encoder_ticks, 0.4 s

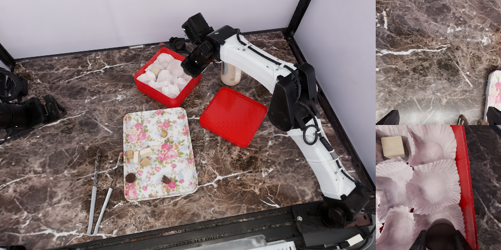R joints 32 150 141 -50 0 -14, 545 -98 63, 44 24 -87, 65 -75 13, 30. L joints -7 86 65 -41 8 -21, 359 331 141, 44 -21 -88, 14 -95 29, 95. Camera -35 4 716, 48 -8 -88, -16 -99 0
2411,3756,3651,1474,2054,1886,30,1967,3025,2789,1581,2141,1804,95

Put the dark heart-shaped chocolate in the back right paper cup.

2410,3755,3641,1482,2052,1880,0,1967,3025,2789,1581,2141,1804,95
